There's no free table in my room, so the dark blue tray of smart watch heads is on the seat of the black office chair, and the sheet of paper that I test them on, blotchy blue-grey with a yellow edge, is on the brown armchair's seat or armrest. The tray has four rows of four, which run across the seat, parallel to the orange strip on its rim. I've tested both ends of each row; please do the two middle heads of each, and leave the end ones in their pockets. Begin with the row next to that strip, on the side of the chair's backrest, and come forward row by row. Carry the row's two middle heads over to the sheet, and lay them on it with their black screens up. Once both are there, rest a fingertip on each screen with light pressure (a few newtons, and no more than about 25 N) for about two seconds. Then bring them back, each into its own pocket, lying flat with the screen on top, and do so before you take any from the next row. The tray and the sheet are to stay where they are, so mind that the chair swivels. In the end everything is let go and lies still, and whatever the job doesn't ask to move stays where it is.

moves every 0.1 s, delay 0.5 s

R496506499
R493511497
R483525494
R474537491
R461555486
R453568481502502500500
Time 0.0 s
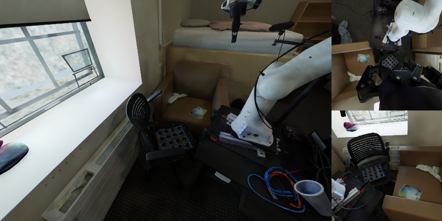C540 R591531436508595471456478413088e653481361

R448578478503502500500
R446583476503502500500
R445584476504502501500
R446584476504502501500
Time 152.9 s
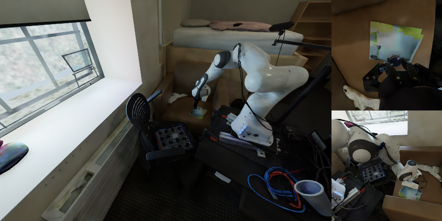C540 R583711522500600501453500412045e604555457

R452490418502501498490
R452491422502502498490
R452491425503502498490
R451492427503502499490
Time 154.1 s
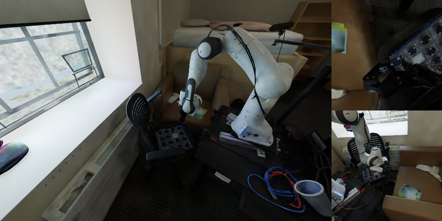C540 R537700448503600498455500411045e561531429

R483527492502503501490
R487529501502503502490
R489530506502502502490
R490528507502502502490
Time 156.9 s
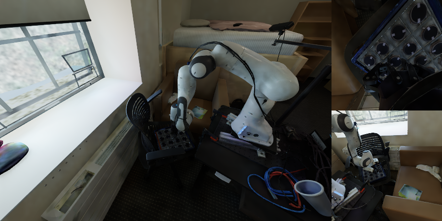C540 R520714424503600501453502412045e545546409

R501497499500500500534
R501497499500500500534
R501494499500500500534
R501491499500500500525
R503484500500500499515
R506478500499500499506
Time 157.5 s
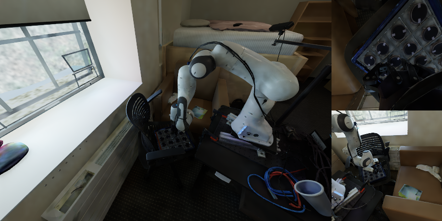C540 R520714424503600501453502412045e545546409

R521477504
R536479508
R546488512
R550497513
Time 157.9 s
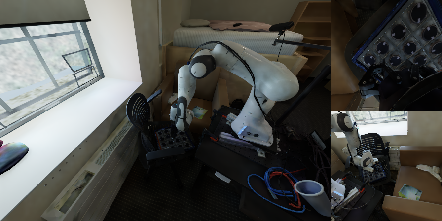C540 R519714425503600501453502412076e545545409

R538507509
R523515504
R509518499
R501520497
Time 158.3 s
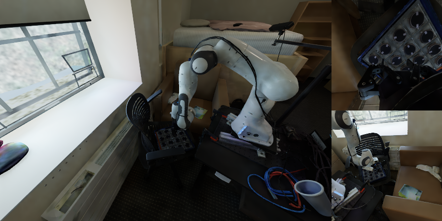C540 R524709426504600501454503411079e546541410

R497517497
R495514498
R494511499
R494510499
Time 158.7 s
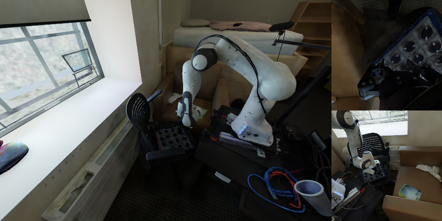C540 R535709430505600501452503412079e549540416

R494509499
R495509499
R496508499
R498507499
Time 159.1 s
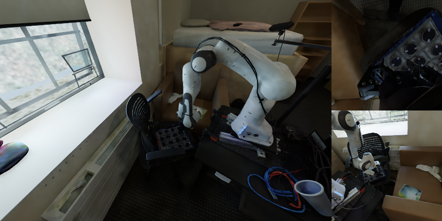C540 R537711429505600501453503412079e549543416

R499504500
hold
hold
R499498499
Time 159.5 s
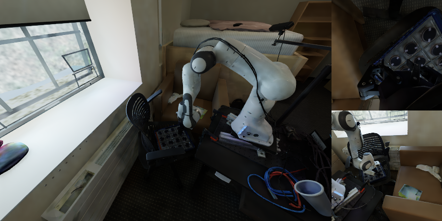C540 R536712429505600501454503411079e549543416

R499498498
R500498499
R500498499
R501498500
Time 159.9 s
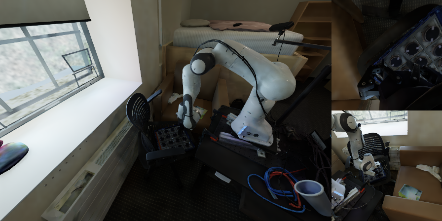C540 R535714430504600500454502411079e549546418

R501498500
R501498500
R501498500
R501498500501500500460
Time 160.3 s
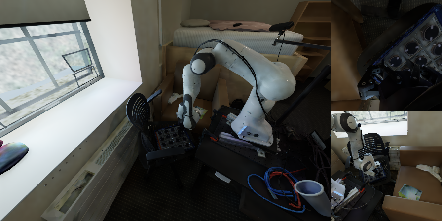C540 R535714429504600500453502412079e549546418

R501498500501500500460
R501498500500500500460
R502498500500500500460
R502498499500500499470
R502500498500500499480
R502497498500500499481
R502493498500500499482
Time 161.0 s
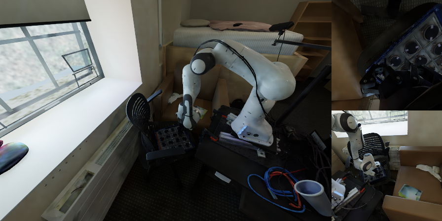C540 R535714429503600500453502412061e549546418

R502484500500500499482
R502475502
R509464515
R518457527
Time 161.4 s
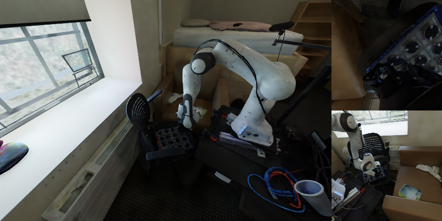C540 R535714430503600501453502412045e549545418

R535458548
R549463564499499500490
R561473576
R566482581498498500490
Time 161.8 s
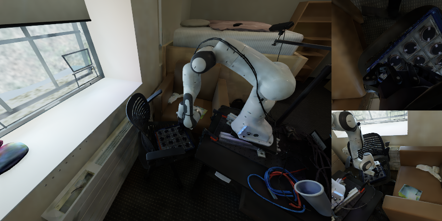C540 R535712429503600500453502412045e549544417

R566490582498497501490
R563494581498497501490
R558498582498497501490
R555500584498497501490
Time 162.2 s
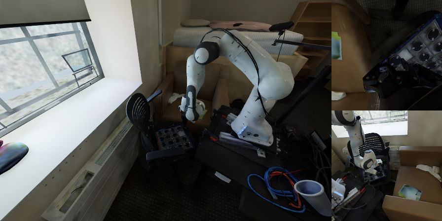C540 R540702439503600502452503412045e555534422

R553505585499497501490
R551511584499497502490
R547526578499496502490
R542541571499496502490
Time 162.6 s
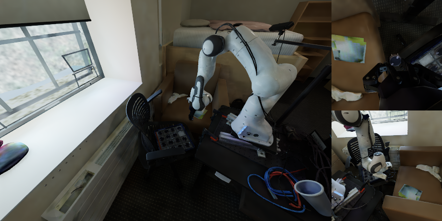C540 R563698466502600502451502413045e576530441

R529555555499497502490
R517563541499497502490
R505561526499497502490
R498555518499497501490
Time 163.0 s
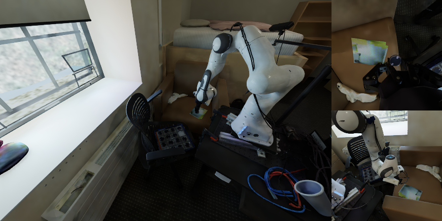C540 R581697490502600502451502413045e595532451

R495544513500497501490
R496535512500497501490
R498526511500497501490
R499521510
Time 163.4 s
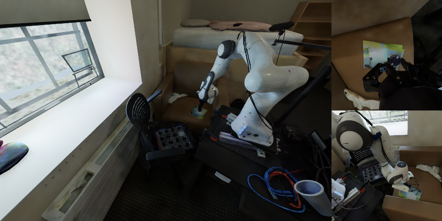C540 R592707504501600501451501413045e607543457

R499515509
R499512507
R499509506
R500508506
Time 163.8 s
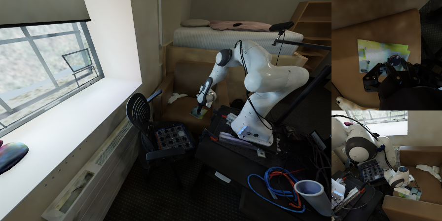C540 R592718505500600501451501413045e608554458

R500507505
R500507505
R500506504
R500505503
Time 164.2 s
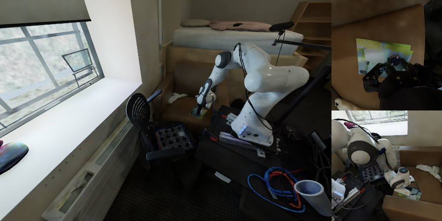C540 R591721506500600501451501413045e608558458

R501503502
hold
hold
hold
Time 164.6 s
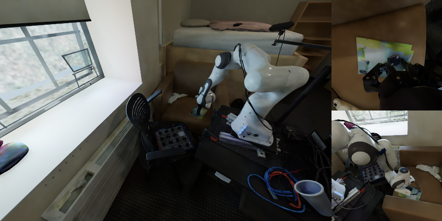C540 R591722507500600501453501412045e608559458

hold
hold
R500500499500500499535
R500499499500500499535
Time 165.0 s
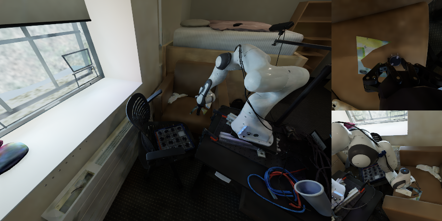C540 R592723508499600500454500411045e609560458

R500496499500500499534
R500493499500500499525
R499484499500500499516
R499475499500500499506
R495459492
